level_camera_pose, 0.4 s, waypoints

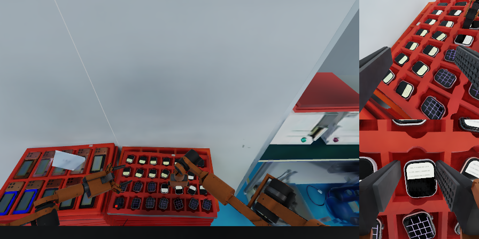R -8 928 381, -3 98 19, 100 3 -2, 42. L -249 770 378, 59 56 57, 49 31 -81, 72. Base. Camera 926, 0 72 69, 100 0 0
R498732345497598519600503498042 L438692344559556557549531419072 B500500500

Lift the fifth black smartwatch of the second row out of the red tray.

R498732345496598519600504499034 L437692344559556558549531419072 B500500497
